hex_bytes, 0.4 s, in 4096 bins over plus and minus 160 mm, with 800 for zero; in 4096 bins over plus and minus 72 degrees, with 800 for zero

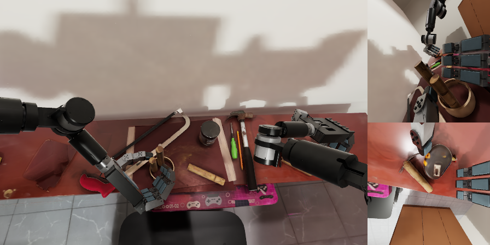R 500 697 292, -16 90 -40, -91 2 41, 100, tips -112 -47 141, -149 -159 134, -124 -181 135, -97 -199 127. L -51 652 211, 67 1 74, 74 0 -67, 44, tips -113 64 131, -110 114 135, -85 132 132, -62 152 126. Base. Camera 734, 5 87 49, 100 -6 0

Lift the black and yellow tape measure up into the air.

80580A84F7F580F8062298008008008008008008008008008008008008008008008008008009E58008008008008008008008008008008008008008007FF
